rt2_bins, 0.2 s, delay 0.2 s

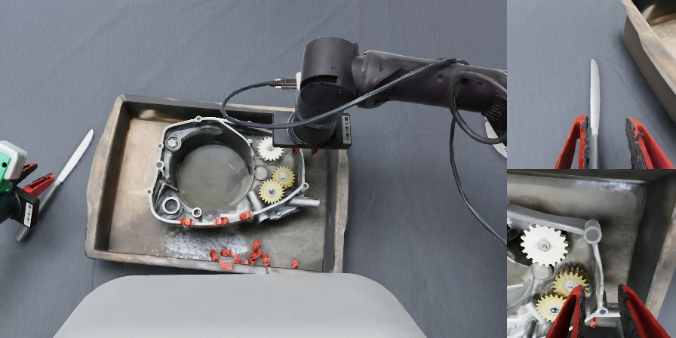R 438 -108 130, 0 0 -100, -3 -100 0, 21. L 422 300 87, 67 -40 -63, -51 -86 1, 30. Camera 147 7 885, 33 -5 -94, -3 -100 4

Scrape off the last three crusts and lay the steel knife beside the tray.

0 128 128 128 128 128 128 198 128 127 127 128 128 128 177
